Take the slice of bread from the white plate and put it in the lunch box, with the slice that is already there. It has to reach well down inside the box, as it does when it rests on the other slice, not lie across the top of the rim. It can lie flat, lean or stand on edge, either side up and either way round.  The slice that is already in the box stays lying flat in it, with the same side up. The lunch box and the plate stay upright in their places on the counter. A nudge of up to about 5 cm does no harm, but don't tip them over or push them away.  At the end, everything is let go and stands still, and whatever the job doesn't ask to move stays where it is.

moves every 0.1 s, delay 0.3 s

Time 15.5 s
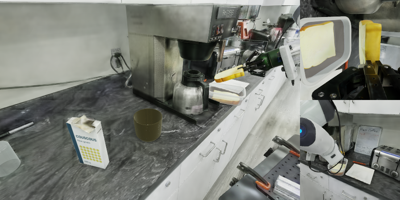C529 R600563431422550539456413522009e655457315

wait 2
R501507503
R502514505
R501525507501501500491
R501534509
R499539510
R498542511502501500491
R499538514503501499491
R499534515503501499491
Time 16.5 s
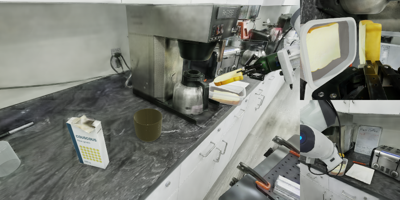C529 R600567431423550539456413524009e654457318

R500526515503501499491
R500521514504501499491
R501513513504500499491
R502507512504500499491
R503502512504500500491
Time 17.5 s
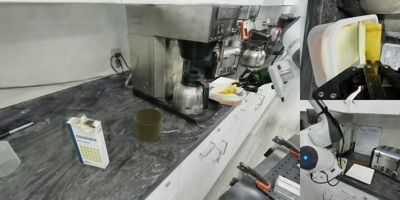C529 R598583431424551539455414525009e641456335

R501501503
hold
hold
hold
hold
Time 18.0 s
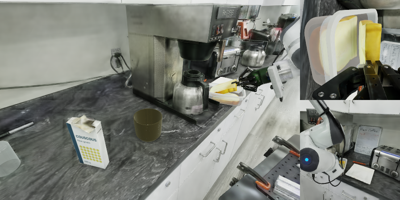C529 R599583434424550541455413522009e639456337

hold
R499499500499501499518
R498498500499501498518
R498499500497501494529
R497500501494501489520
R496501501492501486520
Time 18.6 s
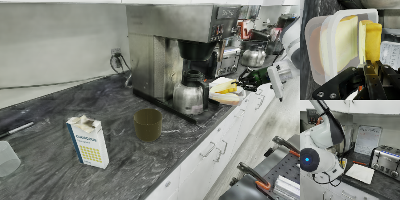C529 R599583434424550541455413522015e639456337

R494502500490500483511
R497501499491500484516
R500500499492500485508
R507496497494501488509
R512492495495501490500
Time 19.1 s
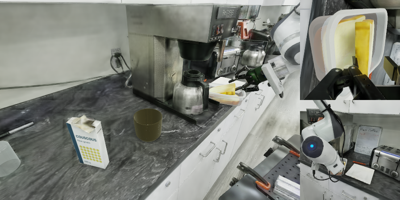C529 R598586434432563537443422528048e639456335

R518479491497502494500
R522467487498502497500
R524453484
R524442482
R519443483502502502500
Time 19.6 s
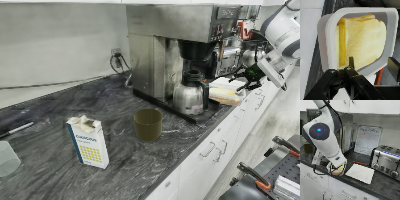C529 R600586434441574532433433532058e640455333

R513448484502502502500
R506465485
R502481487
R500493489
R500499491
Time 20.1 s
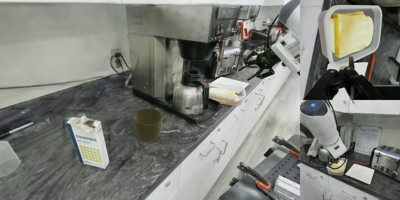C529 R608568432442574533433433533058e652456314

R501500493
R502499494
R502498496
R501498497
R500498498
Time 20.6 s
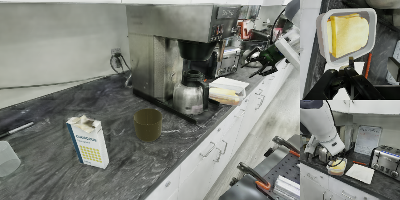C529 R608565430441574533434432532058e654458309

R500499498
hold
hold
hold
hold
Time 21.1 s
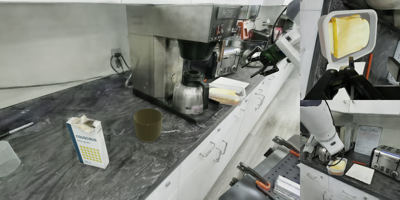C529 R608565429442574533434433533058e654458307

hold
hold
hold
hold
hold
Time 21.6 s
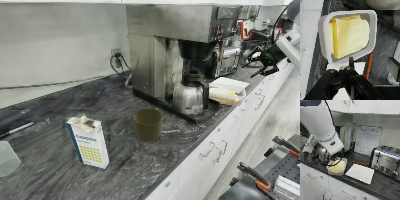C529 R608565429442574533434433533058e654458307

hold
hold
hold
hold
hold
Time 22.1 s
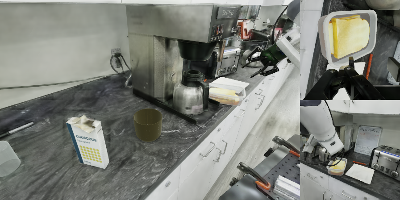C529 R608565429442574533434433533058e654458307

hold
hold
hold
hold
hold
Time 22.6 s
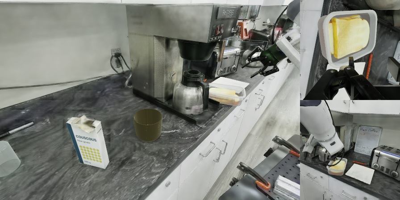C529 R608565429442574533434433533058e654458307

done
